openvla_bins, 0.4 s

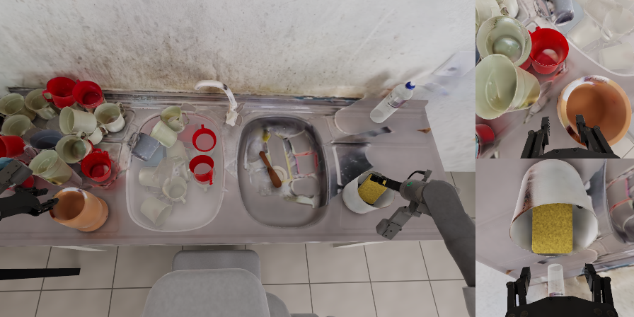R 458 77 829, 10 -5 99, -92 -38 7, 72. L -527 106 748, 25 -9 96, 80 58 -16, 37. Camera 1046, 8 -37 -93

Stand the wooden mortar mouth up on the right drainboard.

128 128 128 128 128 128 255 130 129 142 128 128 128 126
